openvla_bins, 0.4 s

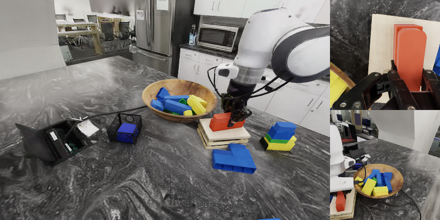R 239 42 543, -3 82 58, 23 57 -79, 29. Camera 428, 4 -81 -58

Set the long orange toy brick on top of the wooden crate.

134 124 121 127 129 126 19
